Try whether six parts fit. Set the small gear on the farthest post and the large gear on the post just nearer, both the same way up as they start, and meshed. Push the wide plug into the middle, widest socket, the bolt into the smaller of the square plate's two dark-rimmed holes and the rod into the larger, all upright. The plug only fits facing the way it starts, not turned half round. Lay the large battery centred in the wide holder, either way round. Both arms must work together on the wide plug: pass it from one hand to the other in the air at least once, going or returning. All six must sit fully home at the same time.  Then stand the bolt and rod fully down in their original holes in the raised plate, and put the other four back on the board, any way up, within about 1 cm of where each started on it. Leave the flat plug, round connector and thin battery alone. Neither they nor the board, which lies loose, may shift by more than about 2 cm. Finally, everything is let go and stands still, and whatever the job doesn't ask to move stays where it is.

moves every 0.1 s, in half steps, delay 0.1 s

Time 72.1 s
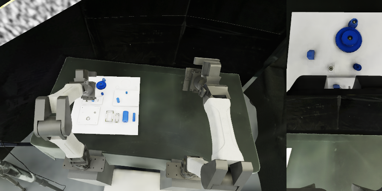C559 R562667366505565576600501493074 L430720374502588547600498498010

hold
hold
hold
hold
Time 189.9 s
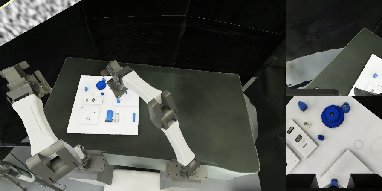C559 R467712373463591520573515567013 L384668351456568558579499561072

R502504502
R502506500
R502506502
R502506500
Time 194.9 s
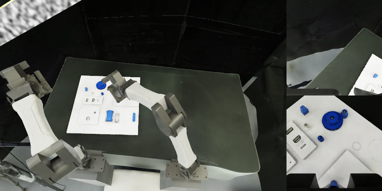C559 R467715371460583539573503568013 L384668351456568558579499561072

R500496500508498499490
R500496498506498500490
R500496500506498500490
R500496498506498498490
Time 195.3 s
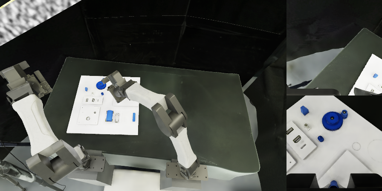C559 R467715371459582540573503568013 L384668351456568558579499561072

R500496498506498498490
hold
hold
R500496500
hold
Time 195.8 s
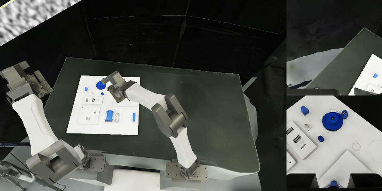C559 R467715371460582541573501569013 L384668351456568558579499561072

hold
hold
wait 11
R500498500500500502515
R500498500500500502515
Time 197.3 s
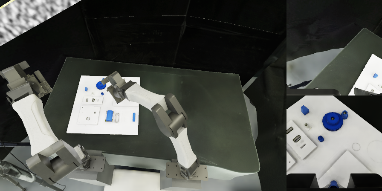C559 R467715371460582542572500569013 L384668351456568558579499561072

R498498498500500502515
R494492500
R492488503
R492490503
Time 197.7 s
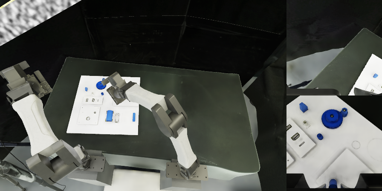C559 R468716371461582542572499569029 L384668351456568558579499561072

R492474503
R492460503
R490432495500502502500
R487408489502506504500
R480424469502526504500
R476452447500544504500
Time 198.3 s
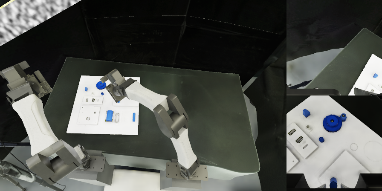C559 R468708371461582543573499568029 L384668351456568558579499561072

R473492428496558502508
R477520421494566500508
R487534423492572499509
R495534428494576498500
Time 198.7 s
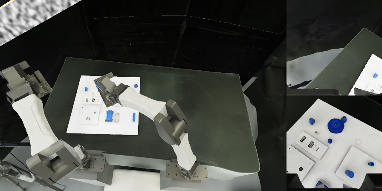C559 R461704359470580551586500551038 L384668351456568558579499561072

R496530438496574498506
R494532444496572498505
R493532456498564498505
R494536464498556498500
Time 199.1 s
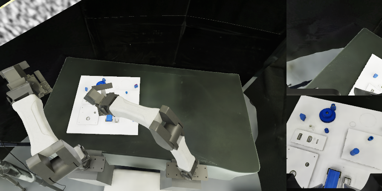C559 R458705348486581557598501522043 L384668351456568558579499561072

R502538474498544496500
R505534482498534496500
R505528492500522496500
R502524498500514496500
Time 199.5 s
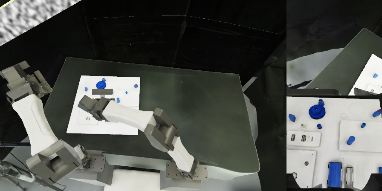C559 R457706343497581559600501503045 L384668351456568558579499561072

R498522500500508496500
R496522500500506496500
R494522500
R492522501
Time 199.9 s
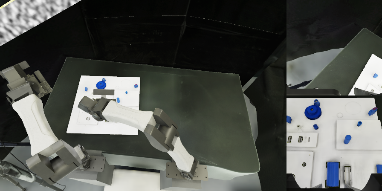C559 R458707343499581559600501500045 L384668351456568558579499561072

R494520498
R498514498
R500506500
hold
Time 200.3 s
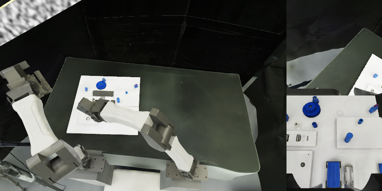C559 R457709343502581559600499499045 L384668351456568558579499561072

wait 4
R500506506
R499514512
R500524522
R498532526
R498532530
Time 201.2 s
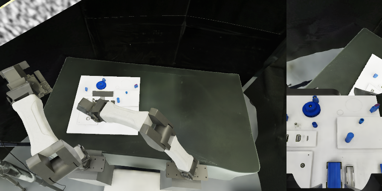C559 R457711344502581559600499498045 L384668351456568558579499561072

R500532528
R501530518
R501530510
R502530502
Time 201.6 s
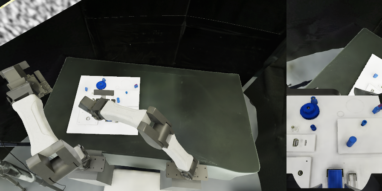C559 R456714348502580560600500497045 L384668351456568558579499561072

R506530500
R508526499
R508522499
R508518499
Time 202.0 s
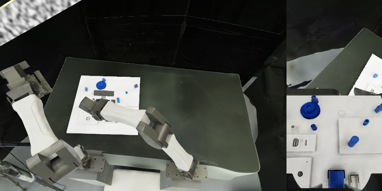C559 R456716348501580560600501497045 L384668351456568558579499561072

R508518499
R510518497
R510516497
R506510498
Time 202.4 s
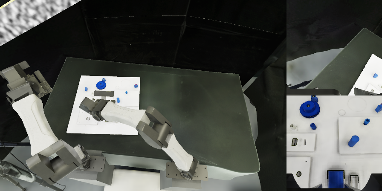C559 R456717348501580560600500498045 L384668351456568558579499561072

hold
hold
hold
hold
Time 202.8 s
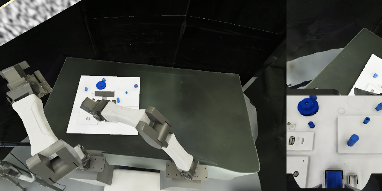C559 R457718348501581559600499499045 L384668351456568558579499561072

hold
hold
R500498500500500500475
R500500500500500500475
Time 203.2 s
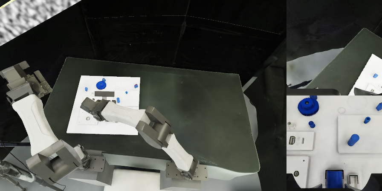C559 R457718348501581559600500499039 L384668351456568558579499561072

R500500500500500500486
R498498500500502502492
R498498500500502502492
R498498500500500502492
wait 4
R500488500
R500476500
R500458500
R500442500
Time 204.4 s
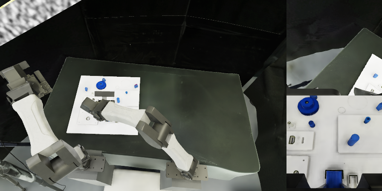C559 R457718348501581558600499499028 L384668351456568558579499561072

R504414502
R510394503
R538404501
R564418500
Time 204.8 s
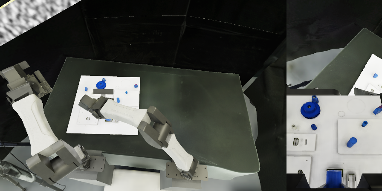C559 R457712348501582558600499499028 L384668351456568558579499561072

R582442496
R586466498504496500490
R576488499504494500490
R566496501504492504490
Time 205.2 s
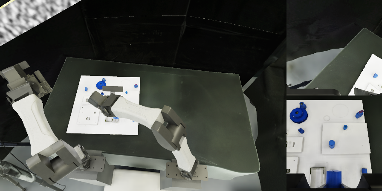C559 R470707347503582557600498497028 L384668351456568558579499561072

R545508507506494506490
R527514510507494510490
R503516512509494509490
R491516511509494509490
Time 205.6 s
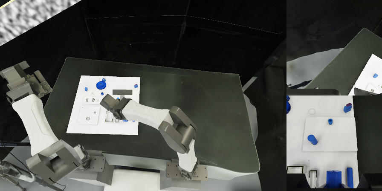C559 R481713346504583556600496498028 L384668351456568558579499561072

R483504513509496509490
R483502513509496509490
R487502509506498506490
R492506505
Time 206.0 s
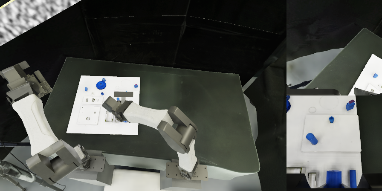C559 R480717347501581558600499499028 L384668351456568558579499561072

R496502504
R498502502
hold
hold
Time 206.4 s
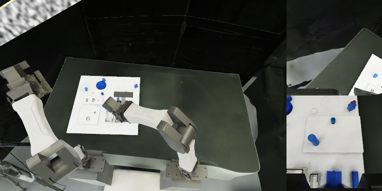C559 R479717347500581559600501499028 L384668351456568558579499561072

hold
hold
R502502500500498498518
R502502502500498498518
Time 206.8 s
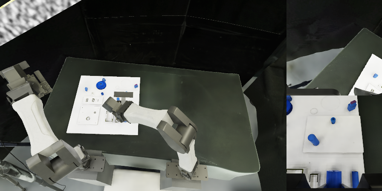C559 R479717347499581559600501499029 L384668351456568558579499561072

R502502502500498498514
hold
hold
hold
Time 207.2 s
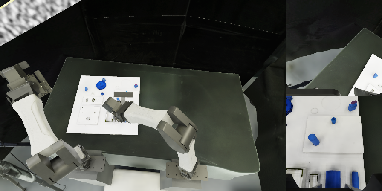C559 R479717347499581559600500501046 L384668351456568558579499561072

hold
R500486500
R500470500
R502436500 L511506509498504498500
R500400502 L521512519496508498500
R521370509504502506500 L545528541490516497493
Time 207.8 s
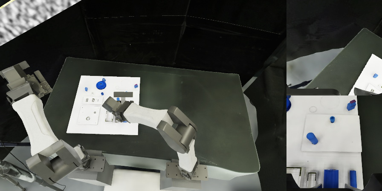C559 R480716347501581558600498501046 L384668352456568559579499561072

R549354513507504508500 L564542562486522495493
R591370516508504505505 L582556579482528495490
R616394520510504501505 L584558584482528495500
R628420519510502499507 L586554588484528497489
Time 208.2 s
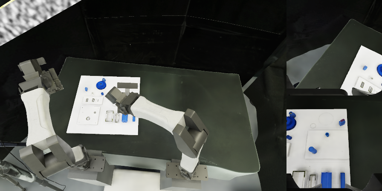C559 R487698351500579562600502498048 L396675361468574559588501547060

R633440513508500495500 L585548594486528499500
R629446515508498495507 L579538597490526499490
R623440518510496497505 L577534597492526499500
R620436520512494499507 L575534593492524499491
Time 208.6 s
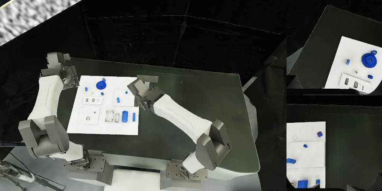C559 R509689355504576565600500494056 L412686375481582554596503529048

R616434522514494499500 L576536591492526499500
R614436522514492499507 L576538585492526497492
R612438522514492499500 L574538579492526497500
R612440520514492499507 L573538573490526495492
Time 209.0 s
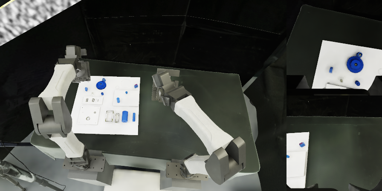C559 R530681359507573568600499490063 L424693388489586550599503515038

R612438520514490499500 L573538571488528495500
R602442519514488499506 L572544563486530495492
R592440520514488501500 L570552555486530495500
R567438519516486501505 L553564539488522497500
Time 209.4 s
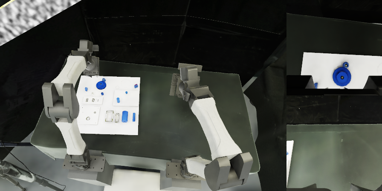C559 R551676363510571570599498487070 L434699401497588547600502503028

R551432519518486501500 L538570527490514497500
R531440516516488501500 L521558517494508498500
R519448513514490501500 L513542519
R507458508512492501500 L513522519
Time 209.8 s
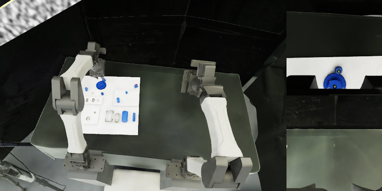C559 R562671365509568572599499489073 L439708404501591542600501497026

R500466506510494501500 L513512515
R496470504508494501500 L511514509
R498470504508496501500 L512514505
R498470504508498501500 L512514505
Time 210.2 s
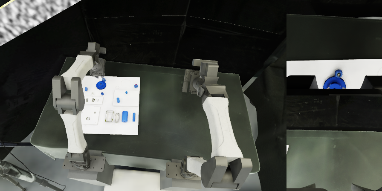C559 R562670365506568573600499492073 L439709406501590544600501497026

R500470504508500501500 L512516503
R500474504508500501500 L510514503
R500482500 L506510502
R500492498 L502504500
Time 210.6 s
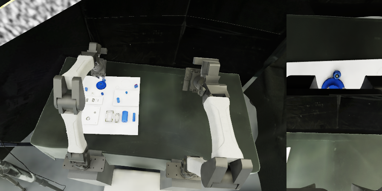C559 R562668366506566575600500493073 L440710406502590543600501495026

R500492498
R500492498
R500494498
hold
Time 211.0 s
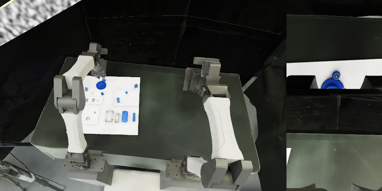C559 R562667366505565576600500493073 L440710406502590543600500494026

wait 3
L500506506
L501514512
L501522520
L502528528
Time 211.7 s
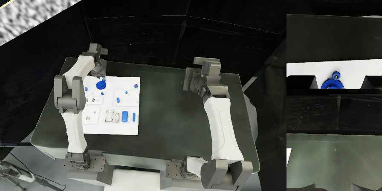C559 R562667366505565576600500493073 L440712407502590543600500494026

L502524530
L502518530
L502512524
L501510522
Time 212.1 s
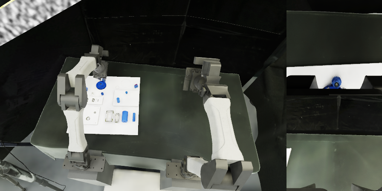C559 R562667366505565576600500493073 L440717409502591541600500494026

L501506520
L501506516
L501504512
L501502510
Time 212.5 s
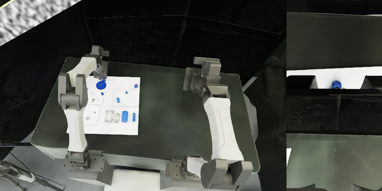C559 R562667366505565576600500493073 L441719410502591542600500494026

L500500506
L500502506
L502502504
L500502504
L500502504
hold
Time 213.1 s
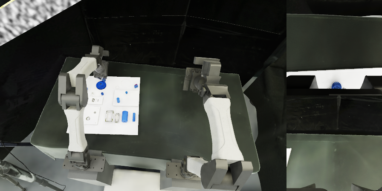C559 R562667366505565576600500493073 L441719411502590543600500494026

hold
L500496504
L500494504
L500494504
L502496502
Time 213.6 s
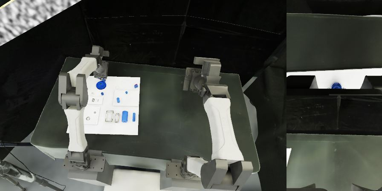C559 R562667366505565576600500493073 L441719411502590543600500494026

hold
hold
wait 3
L500498500500500500474
L500498500500500500474
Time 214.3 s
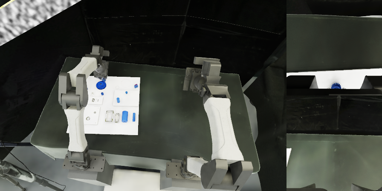C559 R562667366505565576600500493073 L441719411502590543600500494020

L500498500500500500486
L500498500500500500488
L498498500500500500488
L500498500500500500488
L498486500
L498476500
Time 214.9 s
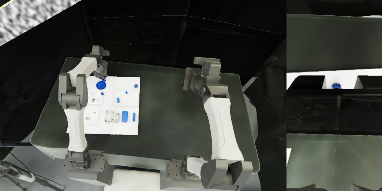C559 R562666366505565576600500493073 L441719411502590543600500494012

L500462500
L500452500
L512434493
L523418486502502500490
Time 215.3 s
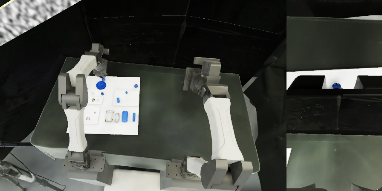C559 R562666366505565576600500493073 L441715412502591542600501494012

L560432462500514500490
L588448438500524500490
L599470427498528500490
L593494427498530500490
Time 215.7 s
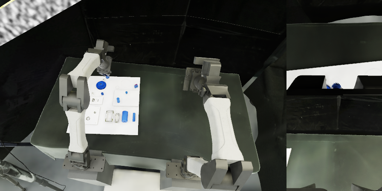C559 R562666366505565576600500493073 L451708408506590543599500486012

L563520450498520500490
L534536468500510500490
L511536485
L500532498506500500490
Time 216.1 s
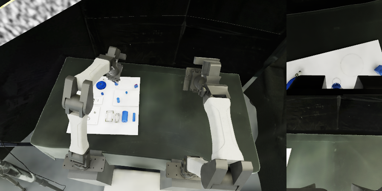C559 R562666366505565576600500493073 L463712399510592539597500475012

L496524504508498499490
L498522504508498497490
L498520502
L496518498
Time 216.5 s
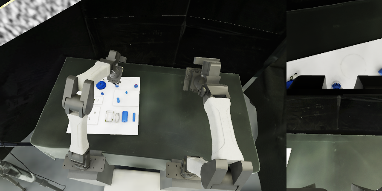C559 R562666366505565576600500493073 L463717400510591541597500475012

L496512498
L496510496
L493508492
L493508490
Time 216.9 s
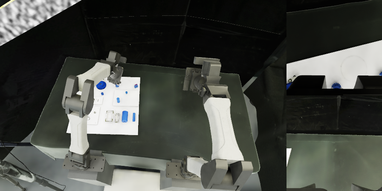C559 R562666366505565576600500493073 L464717401511590543597500475012

L493510490
L493510488
L493506490
L496500494
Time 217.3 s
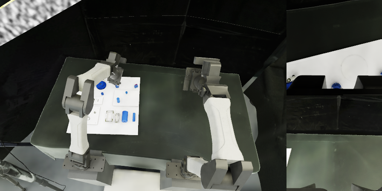C559 R562666366505565576600500493073 L463719400511590542597500475012

L498494500
L498494500
L498496500
L498496500
L500496500
L500496500
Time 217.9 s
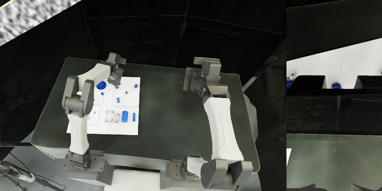C559 R562666366505565576600500493073 L463719399511590542597500475012

L500496500
L500496500
L500496500
L500496500
L500496500
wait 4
